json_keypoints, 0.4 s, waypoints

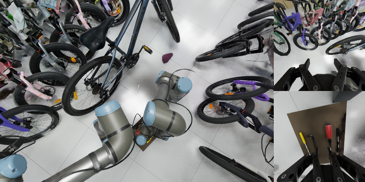R -121 103 172, -1 -20 -98, 100 -7 0, 34. L 310 628 870, 47 0 -88, -1 -100 0, 88. Camera 31 91 1579, 15 -12 -98, -63 -78 0
{"right": {"points": [-119.8, 126.2, 289.8, -148.1, 104.5, 172.0, -93.8, 100.5, 172.3]}, "left": {"points": [254.3, 627.9, 976.6, 309.9, 574.1, 870.3, 310.6, 681.7, 870.7]}}

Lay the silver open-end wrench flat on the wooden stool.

{"right": {"points": [51.6, 109.4, 248.4, 19.1, 112.5, 129.8, 57.9, 74.9, 130.4]}, "left": {"points": [254.2, 627.7, 976.4, 310.0, 574.0, 870.2, 310.6, 681.6, 870.6]}}
